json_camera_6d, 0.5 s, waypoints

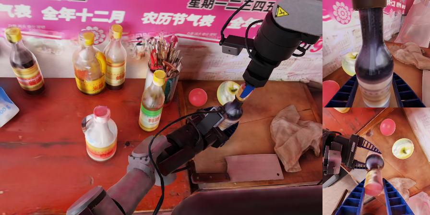R 228 -45 794, -14 53 84, 52 -68 52, 33. L 204 29 914, 77 -37 52, 59 73 -35, 58. Camera 825, 16 -53 -83
{"right": {"position": [0.228, -0.045, 0.794], "rotation": [-0.845, -0.504, 0.177, 0.515, -0.681, 0.521], "gripper": 0.033}, "left": {"position": [0.204, 0.029, 0.914], "rotation": [0.249, -0.577, -0.778, 0.592, 0.726, -0.349], "gripper": 0.058}}

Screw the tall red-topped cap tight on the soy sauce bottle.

{"right": {"position": [0.228, -0.045, 0.794], "rotation": [-0.844, -0.506, 0.177, 0.516, -0.681, 0.519], "gripper": 0.070}, "left": {"position": [0.202, 0.031, 0.915], "rotation": [0.251, -0.579, -0.776, 0.600, 0.722, -0.345], "gripper": 0.088}}
